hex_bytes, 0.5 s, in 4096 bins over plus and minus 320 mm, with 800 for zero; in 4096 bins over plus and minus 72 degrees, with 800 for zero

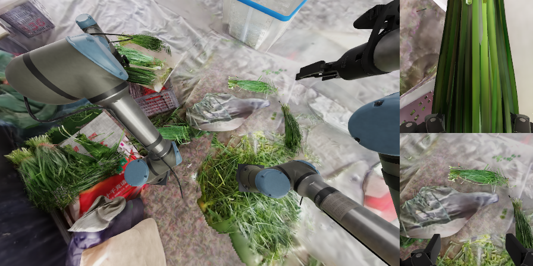R 381 330 298, 2 88 47, 100 0 -3, 88. L -533 652 640, 0 100 0, 23 0 97, 68. Camera 946, -2 96 28, 100 2 0

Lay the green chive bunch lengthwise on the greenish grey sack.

8008008008008008000007EB8036D08087FB80BB0C
